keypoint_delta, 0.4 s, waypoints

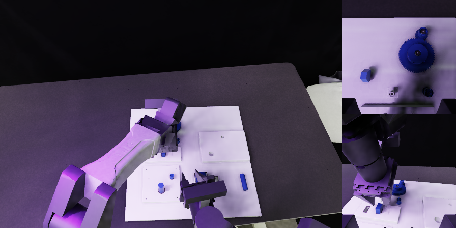R 48 725 297, -21 9 97, 98 1 21, 35. L -28 780 408, -2 86 51, 100 0 3, 35. Camera 814, 0 82 57, 100 0 0

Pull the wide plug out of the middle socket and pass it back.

R500500500 L497500500466500500535500502
